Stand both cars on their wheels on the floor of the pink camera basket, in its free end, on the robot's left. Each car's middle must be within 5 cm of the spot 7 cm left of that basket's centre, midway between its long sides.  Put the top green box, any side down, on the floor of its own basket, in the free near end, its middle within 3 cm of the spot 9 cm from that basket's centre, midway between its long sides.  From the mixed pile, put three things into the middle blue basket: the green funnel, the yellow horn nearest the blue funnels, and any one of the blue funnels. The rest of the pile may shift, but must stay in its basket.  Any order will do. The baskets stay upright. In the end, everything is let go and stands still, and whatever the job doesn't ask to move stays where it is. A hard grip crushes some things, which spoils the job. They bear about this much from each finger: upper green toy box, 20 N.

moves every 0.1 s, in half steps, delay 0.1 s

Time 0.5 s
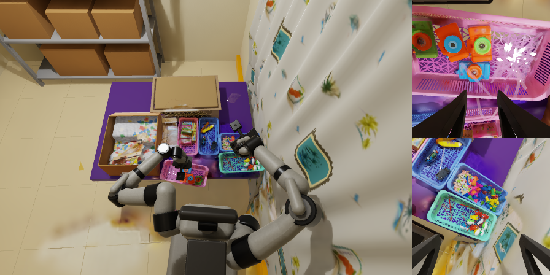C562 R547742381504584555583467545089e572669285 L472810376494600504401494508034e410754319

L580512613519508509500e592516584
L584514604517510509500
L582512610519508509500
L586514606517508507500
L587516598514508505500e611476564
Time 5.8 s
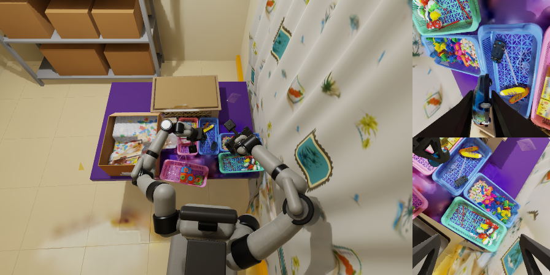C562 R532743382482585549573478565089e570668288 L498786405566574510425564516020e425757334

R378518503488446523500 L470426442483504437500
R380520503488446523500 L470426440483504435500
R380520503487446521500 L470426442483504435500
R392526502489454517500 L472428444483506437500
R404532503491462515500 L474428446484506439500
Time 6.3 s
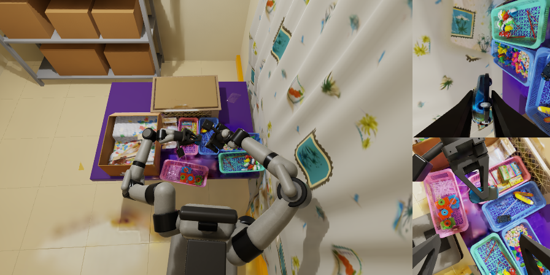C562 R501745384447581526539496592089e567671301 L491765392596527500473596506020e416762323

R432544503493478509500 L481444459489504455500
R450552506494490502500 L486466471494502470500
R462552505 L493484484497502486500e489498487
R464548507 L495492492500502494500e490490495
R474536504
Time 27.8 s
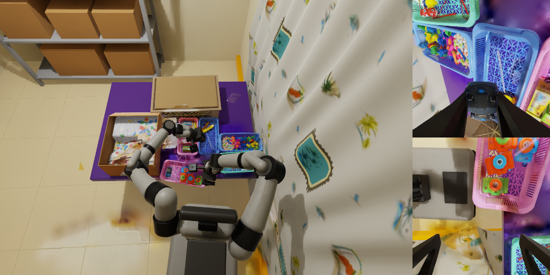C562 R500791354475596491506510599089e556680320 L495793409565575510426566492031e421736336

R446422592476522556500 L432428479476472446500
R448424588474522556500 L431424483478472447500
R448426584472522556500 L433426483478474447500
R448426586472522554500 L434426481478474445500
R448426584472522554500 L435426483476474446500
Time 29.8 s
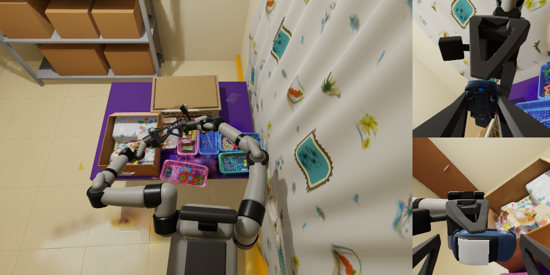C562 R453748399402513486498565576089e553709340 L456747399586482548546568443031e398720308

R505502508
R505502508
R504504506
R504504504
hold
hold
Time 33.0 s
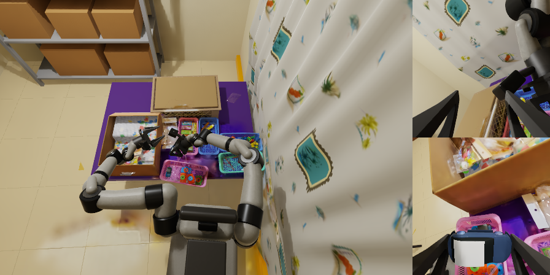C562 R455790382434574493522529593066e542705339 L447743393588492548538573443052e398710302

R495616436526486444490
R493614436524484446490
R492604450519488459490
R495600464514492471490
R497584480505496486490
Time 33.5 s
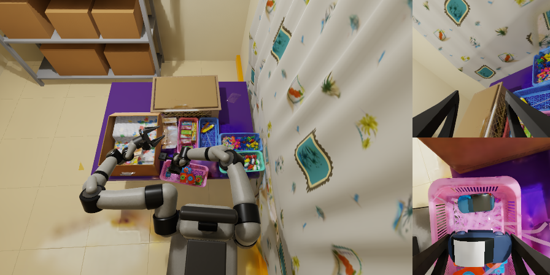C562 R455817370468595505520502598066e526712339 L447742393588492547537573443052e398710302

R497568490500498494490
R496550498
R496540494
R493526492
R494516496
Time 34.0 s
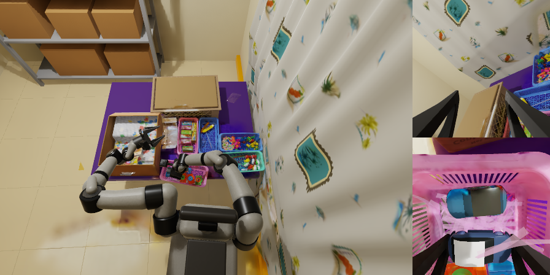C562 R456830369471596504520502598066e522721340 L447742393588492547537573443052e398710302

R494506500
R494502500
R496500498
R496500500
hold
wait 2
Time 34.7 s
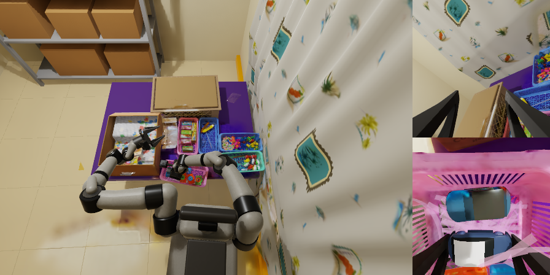C562 R455831369471596505519501598066e521723340 L447742393588492547538573443052e398710302

hold
hold
hold
R500500500500500500514
R500500500500500500511
R500484500500500500508
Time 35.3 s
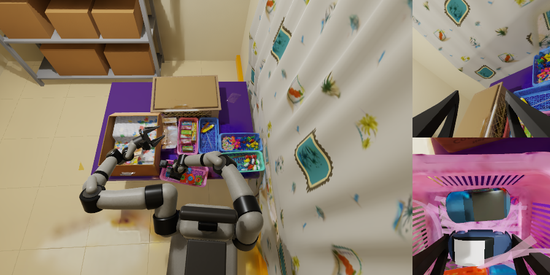C562 R455831369471596505519501598075e521721340 L447742393588492547538573443052e398710302

R500468500
R504444500
R506426504
R513438507
R515458509
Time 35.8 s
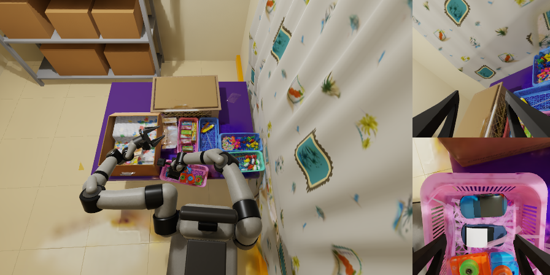C562 R453818369470595506518500598075e522715339 L447742393588492547538573443052e398710302

R512482503
R510494497
R506496498
R506496498
R506498496
R506498496
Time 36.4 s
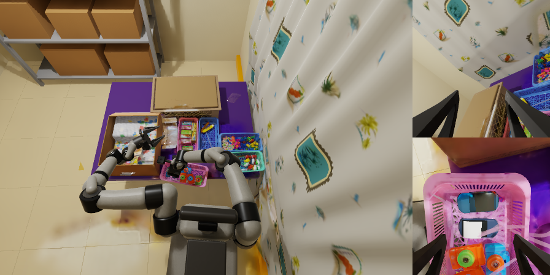C562 R455816369471595506518500598075e523711339 L447742393588492547538573443052e398710302

R504498498
hold
hold
hold
hold
R517498509500498498460
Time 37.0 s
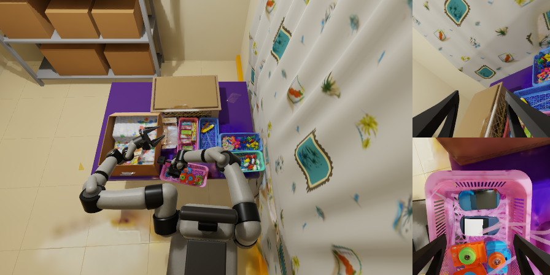C562 R455816369471596505518500598075e524710339 L447742393588492547538573443052e398710302

R535496516500498496460
R575494537498496494464
R604490551497494492485
R627488563499494490500
R625486563497494490500
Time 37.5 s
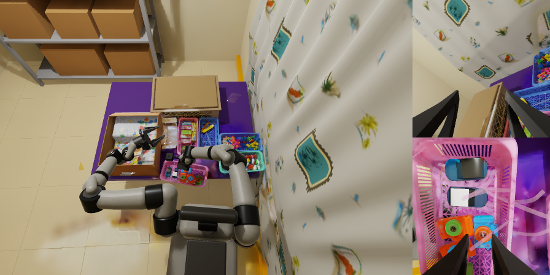C562 R473814376476597500515504599025e531706338 L447742393588492547538573443052e398710302

R618486558495492490500
R619486560497492490500
R623482565499492490500
R623484563497492492500
R623484561497492492500
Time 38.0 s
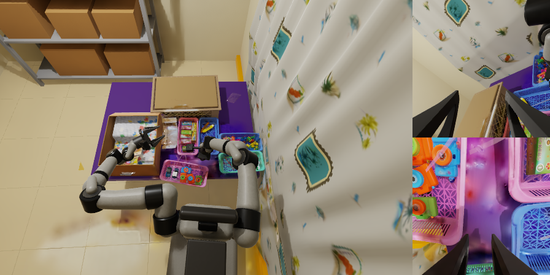C562 R503811389485599493507508599025e540702337 L447742393588492547538573443052e398710302

R623486559497492490500
R622488557495492490500e544518503
R620490556495492490500e544526505
R624496551495494492500
R622494551495492490500
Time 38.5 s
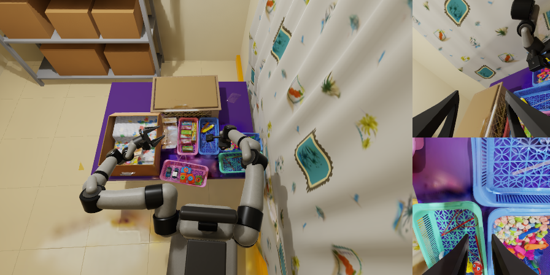C562 R533807404495599489501511599025e548705338 L447742393588492547538573443052e398710302

R597510541495494492500
R574526531496494494500
R531552510496494498500
R500566500
R478558498498494502500
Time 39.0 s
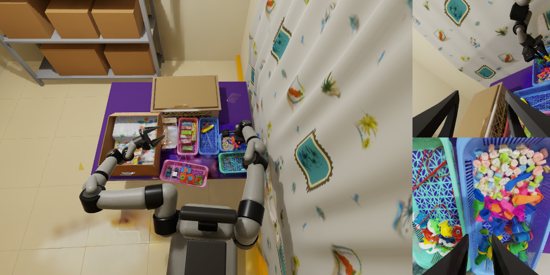C562 R552813410501599486501514599025e551714340 L447742393588492547538573443052e398710302

R478544500
R492520505
R494506506
R494500506
R492500505
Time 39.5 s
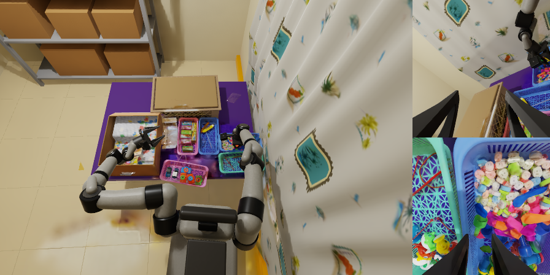C562 R550818410500599485500515599025e549719341 L447742393588492547538573443052e398710302

R492502505
R492502505
R494500504
hold
hold
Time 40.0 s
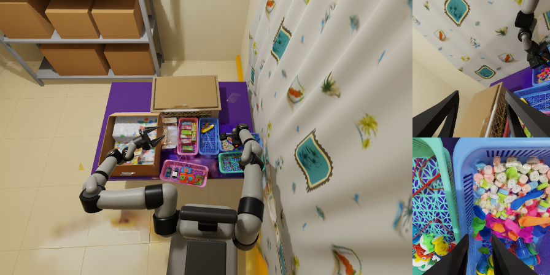C562 R550818410500599486499514599025e549719341 L447742393588492547538573443052e398710302

hold
hold
R498506498
R496512496
R493524492
R493536488
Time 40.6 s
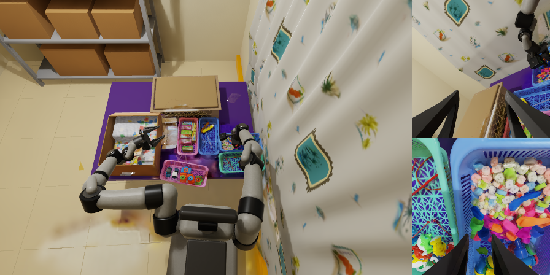C562 R549820411500599487498513599025e548721341 L447742393588492547538573443052e398710302

R495538490
R500536494
R504528498
R506526498
R508520497
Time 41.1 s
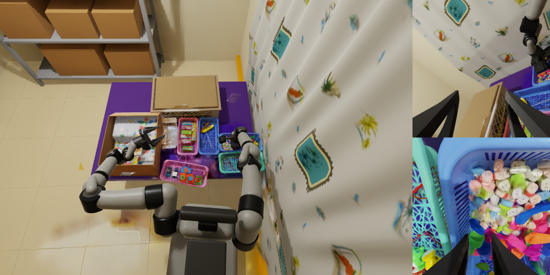C562 R549827410500599486498514599025e547726341 L447742393588492547538573443052e398710302

R514514499
R518510499
R522508496
R520508495
R518508493
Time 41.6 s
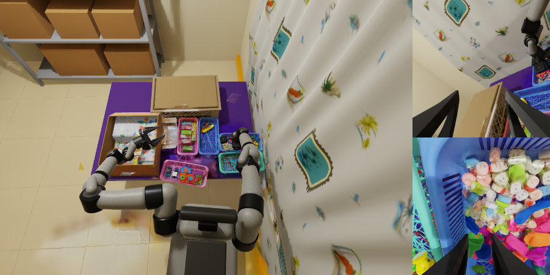C562 R551828411499599487497513599026e547728342 L447742393588492547538573443052e398710302

R514508493
R512506493
R512506493
R510506493
R512506493
R510506493
R508506493
R508506493
R506504496
R506504496
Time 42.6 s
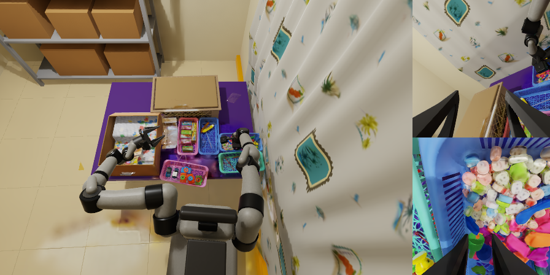C562 R551829410499599487498513599026e547729342 L447742393588492547538573443052e398710302

hold
hold
R498496502
R498496502
R498496504
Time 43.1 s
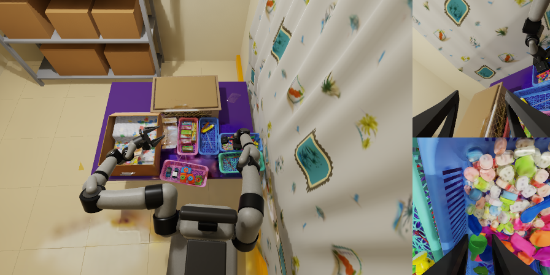C562 R552829410499599486498514599026e547729341 L447742393588492547538573443052e398710302

hold
hold
hold
hold
hold
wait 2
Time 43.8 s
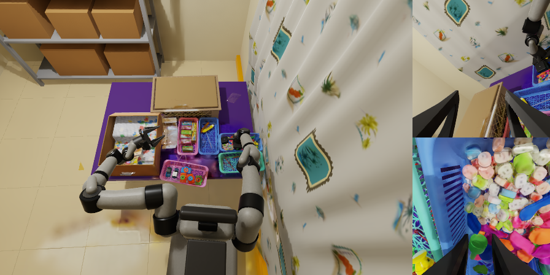C562 R553829410499599486498514599026e547729341 L447742393588492547538573443052e398710302

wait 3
R500500500500500500487
R500500500500500500487
R500500500500500500493
R500500500500500500494
R500500500500500500494
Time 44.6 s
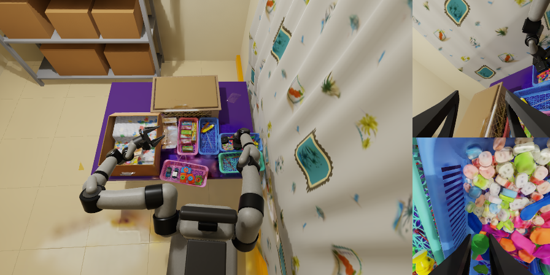C562 R553829410499599486498514599019e547728341 L447742393588492547538573443052e398710302

R500500500500500500494
R498490500500500500504
R496478502
R490454503
R494434506
R501440508
R502456506
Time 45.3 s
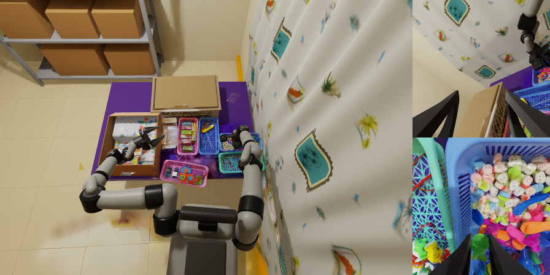C562 R550819412499599487497513599019e548722341 L447742393588492547538573443052e398710302

R502482498
R502498494
R502504494
R502504494
R502504494
R502502496
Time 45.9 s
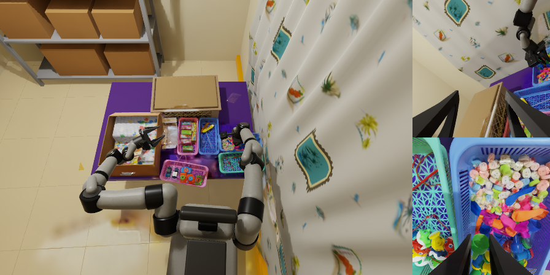C562 R550816412500599487497513599019e549719341 L447742393588492547538573443052e398710302

hold
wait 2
R486498497
R470494496502504500500
R434486497508508499500
R408476505512510499500
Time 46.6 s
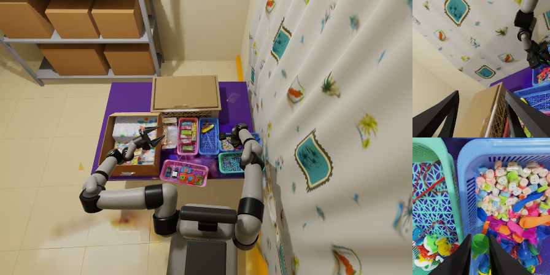C562 R546817409499599487502513599019e547717341 L447742393588492547537573443052e398710302

R388480504514510499500
R372488501514510499500
R367498495512510501500
R369500497512508501500
R404518499510506499500
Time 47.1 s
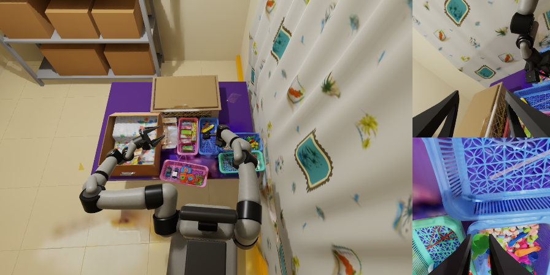C562 R520814409501600497514503599019e539714341 L447742393588492547537573443052e398710302

R426536499506504502500
R462556499
R484562499
R494554502
R492542505
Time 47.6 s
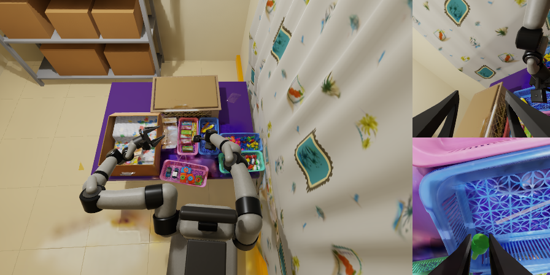C562 R512826408500600498518502598019e532722342 L447742393588492547537573443052e398710302

R484526503
R484516503
R488506505
R490500507
R488498507
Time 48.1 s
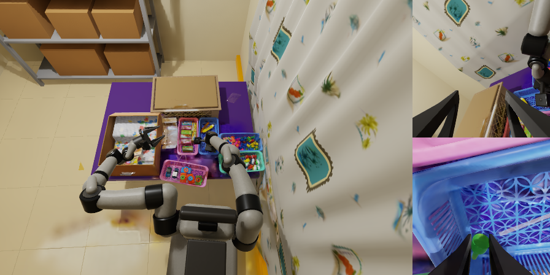C562 R511830408500600498518502598019e531726342 L447742393588492547537573443052e398710302

R488498507
R490498507
R490500505
R492500505
R494500502
hold
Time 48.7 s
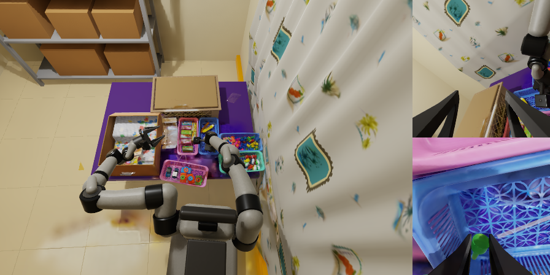C562 R510830408499600499517501599019e530726342 L447742393588492547537573443052e398710302

hold
hold
R500500500502500500514
R500498500502500500512
R502484498500500500509
R502468498
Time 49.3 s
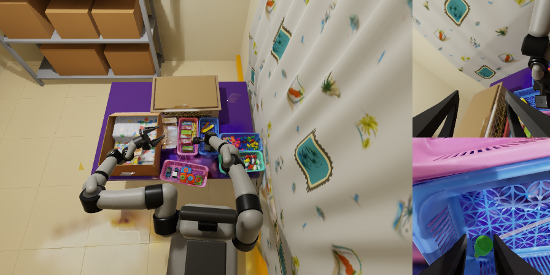C562 R508829408499600500515501599030e531724342 L447742393588492547537573443052e398710302

R510440503
R523422506
R555430512504510496500
R581444514504514494500
R611466516504518494500
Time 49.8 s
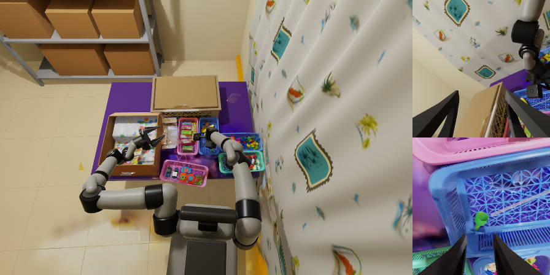C562 R514815409500600501517499598030e536714341 L447742393588492547537573443052e398710302

R625480515506520496500
R636486516506522494500
R633486515506520496500
R625486515508518495500
R630484517508520495500
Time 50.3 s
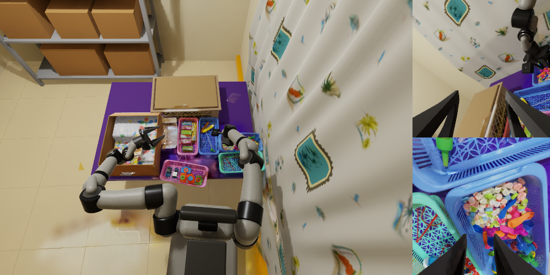C562 R543812413504600505532494594030e548711340 L447742393588492547537573443052e398710302

R627488515506520496500
R626490517506520496500
R595512505504514498500
R568530499502510498500
R530548498
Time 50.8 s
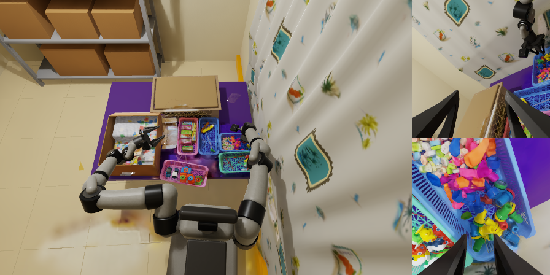C562 R569812417508599509545488589030e555714339 L447742393588492547537573443052e398710302

R508558497
R488548497
R484534499
R494512504
R500500504
